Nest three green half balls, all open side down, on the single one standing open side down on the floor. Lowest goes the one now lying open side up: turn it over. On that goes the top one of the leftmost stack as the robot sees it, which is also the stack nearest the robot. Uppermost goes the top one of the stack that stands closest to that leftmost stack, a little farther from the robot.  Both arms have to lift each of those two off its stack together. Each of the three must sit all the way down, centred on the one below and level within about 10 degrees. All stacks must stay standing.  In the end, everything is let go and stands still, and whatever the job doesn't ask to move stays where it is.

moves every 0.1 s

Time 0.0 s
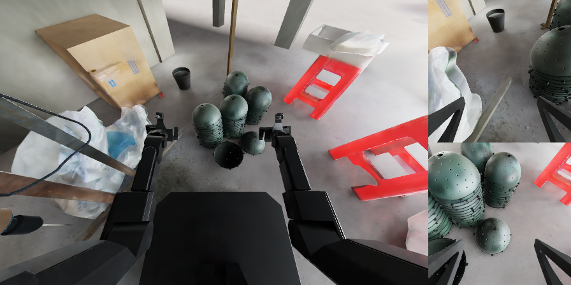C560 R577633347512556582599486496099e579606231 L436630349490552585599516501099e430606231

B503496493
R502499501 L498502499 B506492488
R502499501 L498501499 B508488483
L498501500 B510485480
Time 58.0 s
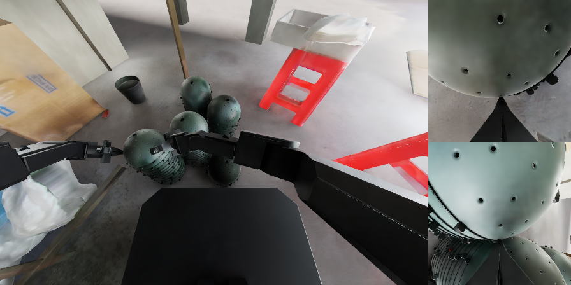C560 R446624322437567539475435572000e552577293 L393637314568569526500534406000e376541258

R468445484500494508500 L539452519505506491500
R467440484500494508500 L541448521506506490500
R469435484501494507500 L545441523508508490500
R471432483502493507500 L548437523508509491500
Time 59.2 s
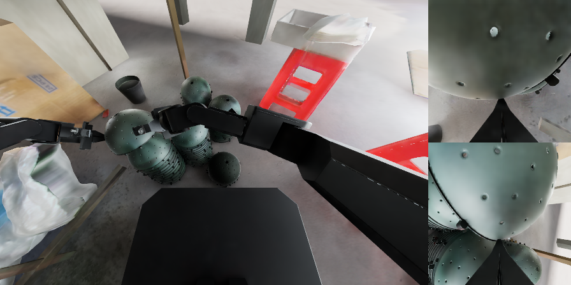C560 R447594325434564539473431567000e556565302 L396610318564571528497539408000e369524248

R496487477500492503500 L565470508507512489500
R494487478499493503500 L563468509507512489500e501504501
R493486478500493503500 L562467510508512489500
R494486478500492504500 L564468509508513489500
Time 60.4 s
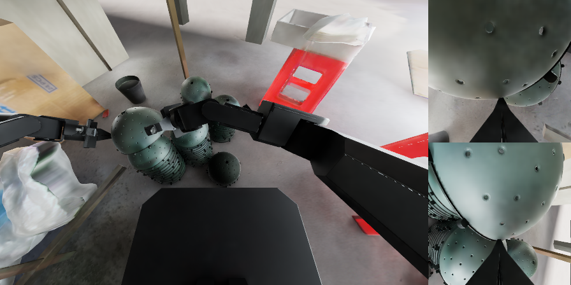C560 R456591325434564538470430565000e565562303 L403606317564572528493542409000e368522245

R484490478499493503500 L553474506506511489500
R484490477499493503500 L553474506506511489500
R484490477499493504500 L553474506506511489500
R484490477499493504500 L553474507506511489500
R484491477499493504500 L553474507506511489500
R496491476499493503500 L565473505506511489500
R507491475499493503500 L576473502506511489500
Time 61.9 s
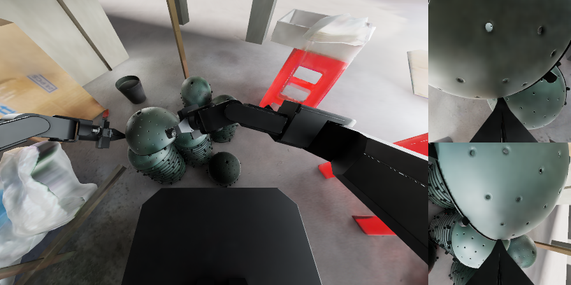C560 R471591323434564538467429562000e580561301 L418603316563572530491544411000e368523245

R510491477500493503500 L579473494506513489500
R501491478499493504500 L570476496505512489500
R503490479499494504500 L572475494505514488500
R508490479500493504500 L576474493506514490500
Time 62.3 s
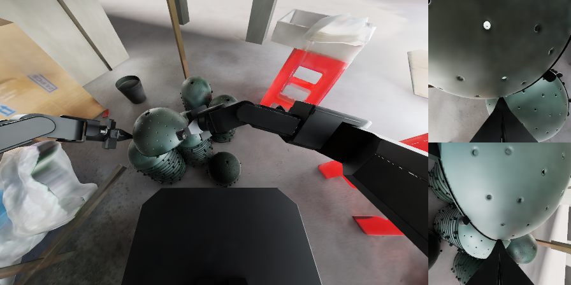C560 R478591321433565537465429561000e587560299 L425603315562572530489546412000e368523245

R504490479500492504500 L573474493505513490500
R511490480501492503500 L580472490506514489500
R499488480500493504500 L568473493505512490500
R505488480501493504500e513500493 L574472490505514489500
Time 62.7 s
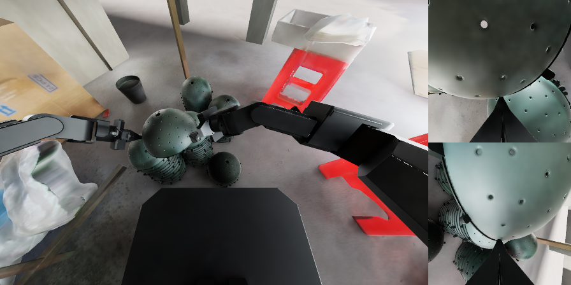C560 R486592321433565536462428558000e595558296 L433602314562573529486547413000e369525247

R510487479502491504500 L578471489507514492500
R506487480500492505500 L574470490506514490500
R510486481501492504500 L577468488506515490500
R497485482501492505500 L564470492506513491500
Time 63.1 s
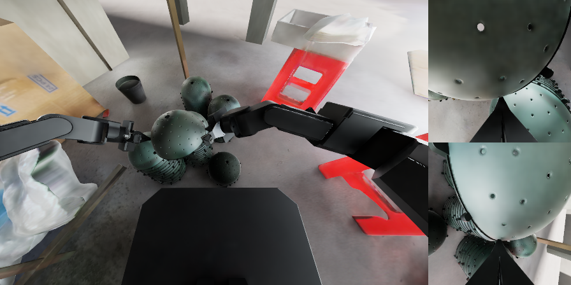C560 R495593319433565535459428555000e603556293 L442602313560575528481548414000e370527250

R503485482502492504500 L570467490507514490500e508517517
R508485481503490505500 L574467489508514493500e510519520
R504484480502491504500 L571469488507514491500
R509485481502491503500 L576470483505515490500
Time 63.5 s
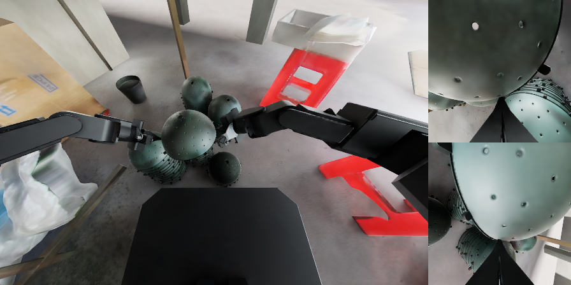C560 R504593319432565534456427552000e611552288 L450601312558576529475550417000e372531253

R503483479502488505500 L569470485506513493500
R500485480502491504500 L566469486506514490500
R502489480503490504500e511497490 L568471485506515492500
R506490476503487505500 L572475485507515495500
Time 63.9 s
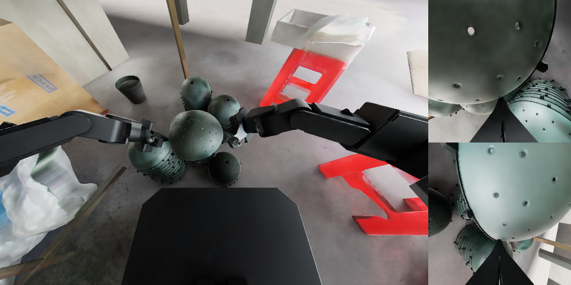C560 R512593319430564532451425545000e617549284 L459601311555579529469551420000e374534258

R505491477500491505500 L570473485506514492500
R498490478501491505500 L563472484505513491500
R495496475502487506500 L561480486506513494500
R505506474502487505500 L572487486506515495500
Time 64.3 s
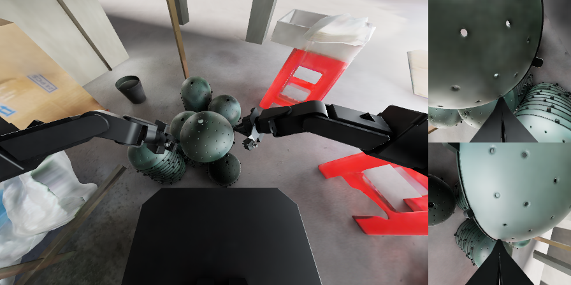C560 R522595320429563532449423538000e624546278 L469603310553581527461551424000e379540265

R503511472500488505500 L571488485506515495500
R496518473499488505500 L565491487506513494500
R491523473500486505500 L561496490507512495500
R487523470498487505500 L559497490505511494500
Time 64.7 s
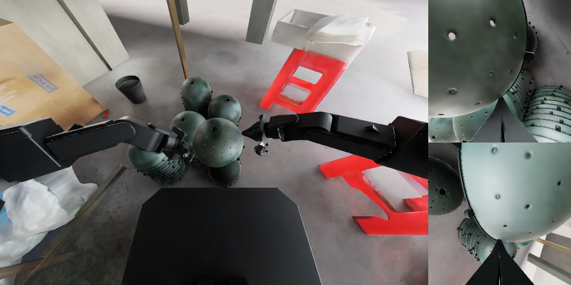C560 R530603321428562531445422530000e629545273 L478609307549583526451551429000e386547273

R482525470497488506500 L556501492504511494500
R474524471499486507500 L551504497505509495500e530528518
R470525470497487507500 L548505498504508494500e529527515
R466525470497487508500 L546506500504506493500
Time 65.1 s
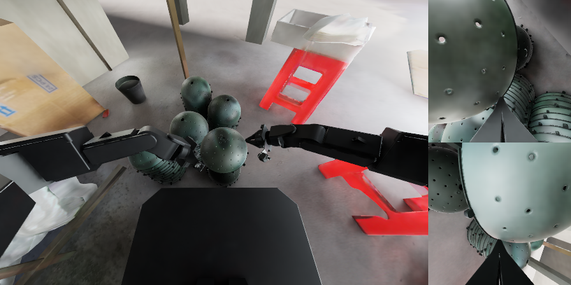C560 R537618321428564528442423526000e628549271 L486622304546586522442548434000e394557277

R462524473498487509500 L542505505505505494500
R461525472497488509500 L544508503504505494500
R460526472497488509500 L544509502503504493500
R459525473497488510500 L544510502503504493500
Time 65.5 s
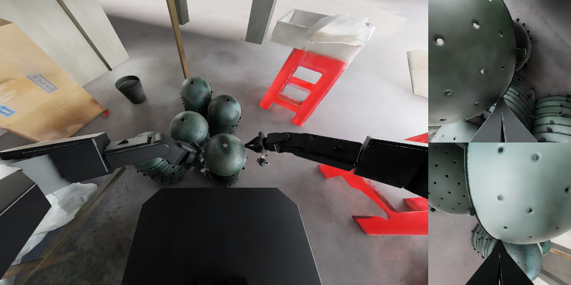C560 R539632321427563525441423522000e625556271 L488634304542588522439545435000e399563279

R458524474496489510500 L544509503503504493500
R457525474496490509500 L544510503503503492500
R456525476497490509500e473533502 L544510505504503491500
R454519475497490509500e475531502 L543504505503503491500
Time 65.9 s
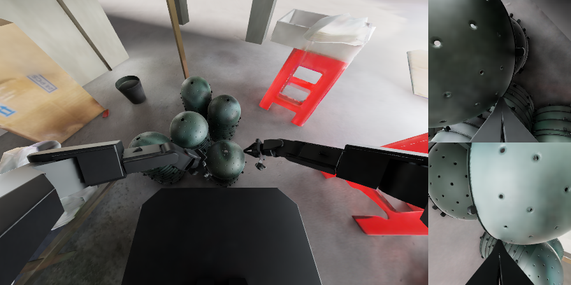C560 R541645320426564522440423522000e620563272 L490646303540589521437544436000e404568279

R453514478498493510500 L542500506503502491500
R453507483499493510500 L543494510505502490500
R451505483499492510500 L543494508504503490500
R451501482499492510500 L543490506503504490500
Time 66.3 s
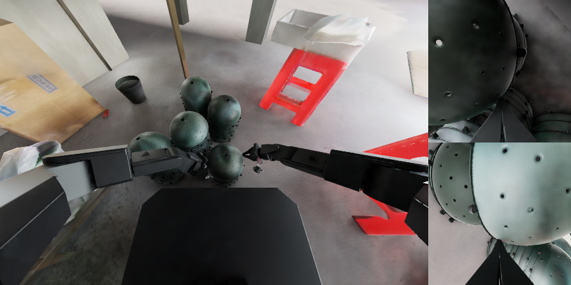C560 R541655320426564521440423522000e615569272 L490655303539590521438543435000e408572279

R451497482499493510500 L544486506504503490500
R451495483499493510500 L544484506504503490500
R451494482499492510500 L544483505504504490500
R451493482499492510500 L544482505504504489500
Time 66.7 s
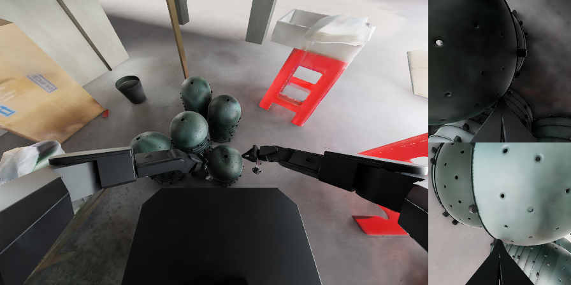C560 R541660320426564521440423523000e612572272 L490660304539590522437543435000e410574279

R451492483499493510500 L545482505503504489500
R451493482499493510500 L544483504503504490500
R451493483499493510500 L544482504504504490500e517509503
R451489483499492510500 L544479504504503490500
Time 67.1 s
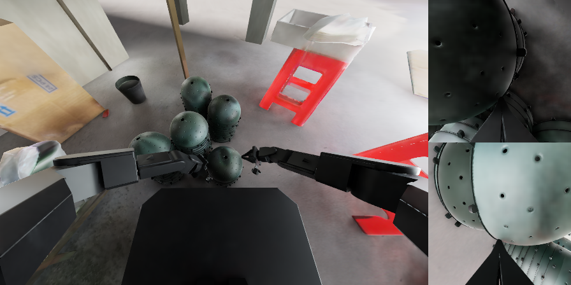C560 R541663319426564520440423523000e611573272 L490663303539590521437543435000e411575278

R451486484499493510500 L544476505503502489500
R452484485500493510500 L545473508504503489500
R452484485500493510500 L544472509504503489500
R452485485500493510500 L544472509504503489500
R452484485500493510500 L545472509504503489500
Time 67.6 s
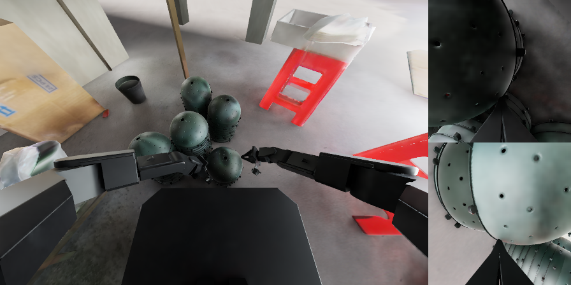C560 R541663319426564520440423523000e610574272 L490663302539590521437542435000e411576277

R452485484499493510500 L544472509504503489500
R452485484499493509500 L544472509504503489500
R452493487498494510500 L546480510503501489500
R453501489497495510500 L548487512502498488500
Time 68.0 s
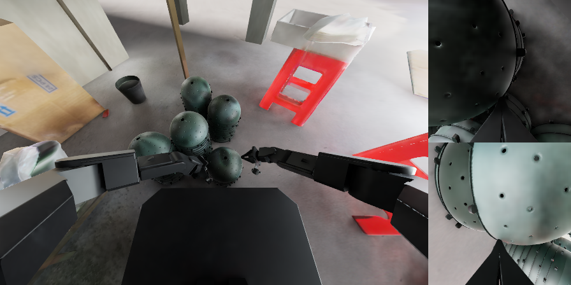C560 R541664319426564520440423523000e610574272 L490664303539590521437542435000e411576277

R454510491496496510500 L549493512500496488500
R453513490495498511500 L549494512500496487500
R452512491497497510500 L549493513502498488500
R451509490498495510500 L549492512503501489500
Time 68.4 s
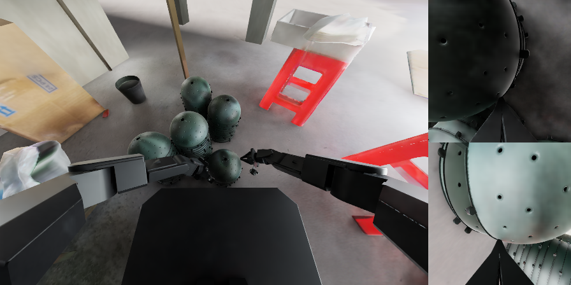C560 R542674321425564519442423528000e601580274 L491673303539590521443541428000e416581276

R452505490499495509500 L550489511504502489500
R451503489499496509500 L550487511504503489500
R459499489499495510500 L541486506504503489500
R467496491499494510500 L531486505504503490500
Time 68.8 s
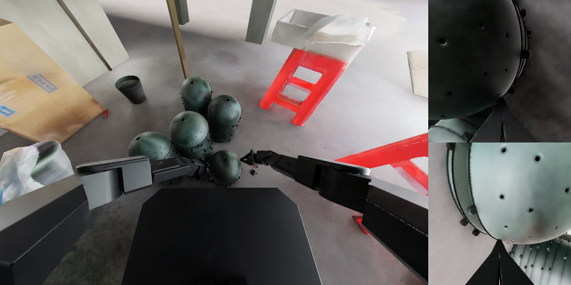C560 R543678321424563518443423528000e595583275 L492677304540589522445542428000e418583275

R477497495499495509500 L521489502504503490500
R484499497499497507500 L511494501503503492500
R485500498500499505500 L508495501502502494500
R491500498500499504500 L502496501502501497500
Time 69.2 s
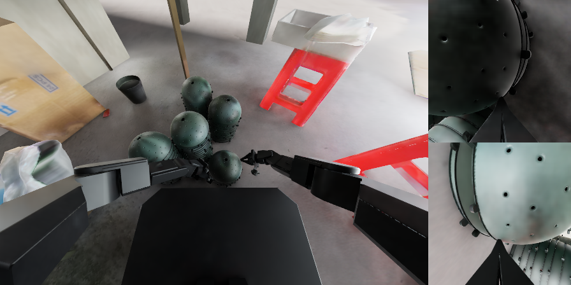C560 R543679321421560515445421525000e591585275 L492677304547586522446547430000e417583275

R497501499499499503500 L496497500
R501502500 L493498500
R502501501 L493498500
R506494503 L489492499
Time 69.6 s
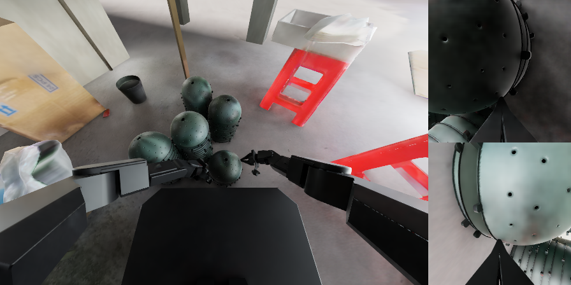C560 R543679321420558513446420525000e588586276 L492677304549584523448550431000e416583274

R510487505 L484485498
R508486506 L486486499
R509489506 L493491502
R505492508 L501493503
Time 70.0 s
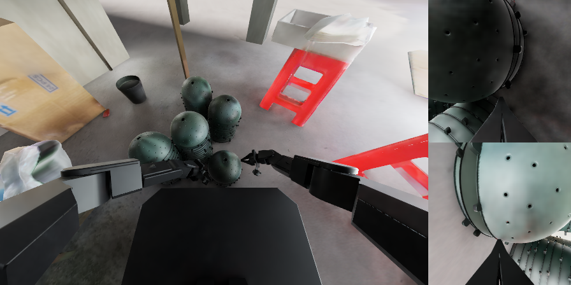C560 R543678320419557511447419525000e590585275 L488675303549584523447550431000e412581273

R506493507 L502494503
R508494507 L501494503
R508494507 L501494503
R507495506 L500495503
